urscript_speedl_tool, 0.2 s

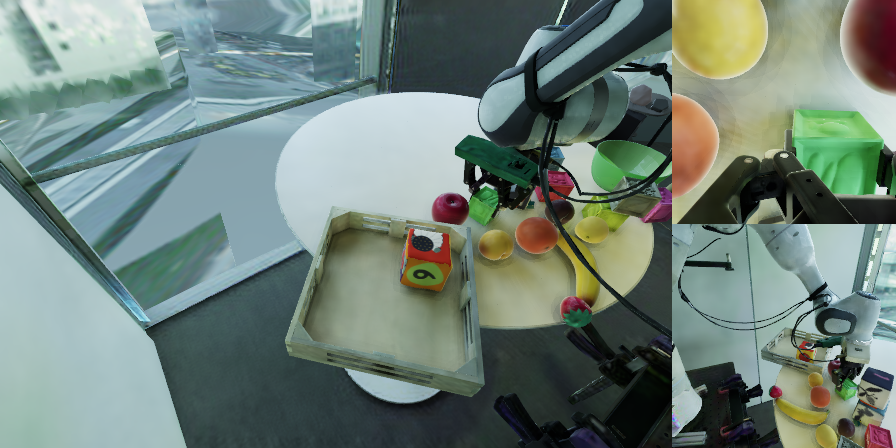R 326 483 524, 0 100 0, -67 0 74, 50. Camera 518, 0 72 69, 100 0 0

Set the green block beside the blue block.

speedl(in_tool([-0.001, 0.003, -0.136, -0.01, 0.00, 0.01]), a=5)
rq_move(227)
